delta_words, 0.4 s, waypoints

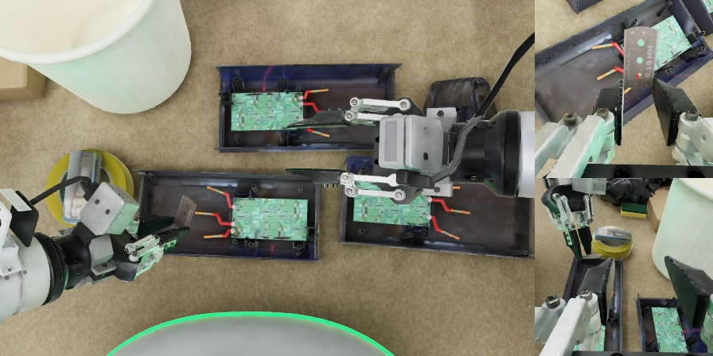R 12 436 111, -91 39 13, 8 -15 99, 39. L -142 582 45, 52 81 28, 76 -28 -59, 22. Camera 713, -4 98 18, 100 4 0

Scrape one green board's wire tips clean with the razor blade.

R left 27 down 48 near 22 tipnear 4 ccw 11 tipright 4 close 1 L right 19 up 2 near 4 tipaway 8 cw 15 close 22
